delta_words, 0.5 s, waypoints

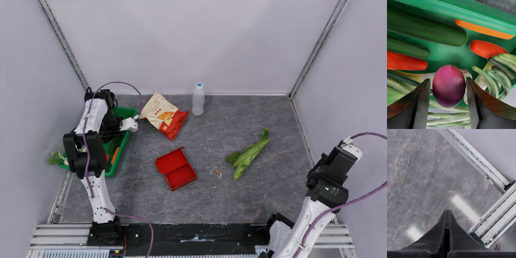R 441 717 309, 53 64 55, 72 0 -69, 0. L -369 876 548, 0 100 -5, 19 -5 -98, 40. Camera 981, 1 83 56, 100 -2 0

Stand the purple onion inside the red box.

R right 0 tipaway 0 L right 183 up 20 near 97 tipaway 2 ccw 19 tipleft 1 close 14
